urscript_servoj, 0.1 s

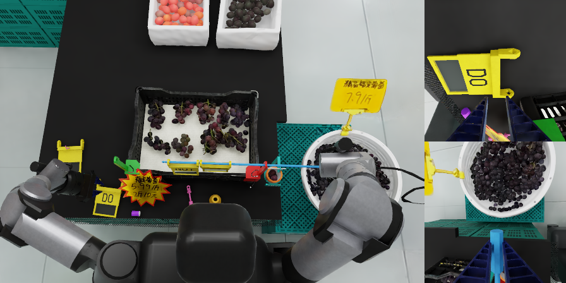R joints 14 -168 20 -123 -149 15 3, 322 -440 317, 20 -32 -93, -98 2 -21, 17. L joints 102 137 46 -78 168 35 53, 276 437 79, 5 -26 -96, 99 -12 8, 28. Camera 79 -8 1394, 29 -1 -96, 1 -100 2
servoj([0.2502, -2.9324, 0.3544, -2.1494, -2.5927, 0.2647, 0.0609]) # right
rq_move(213) # right
servoj([1.7720, 2.3850, 0.8066, -1.3647, 2.9272, 0.6095, 0.9251]) # left
rq_move(186) # left

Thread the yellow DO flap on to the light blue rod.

rq_move(255) # right
rq_move(184) # left
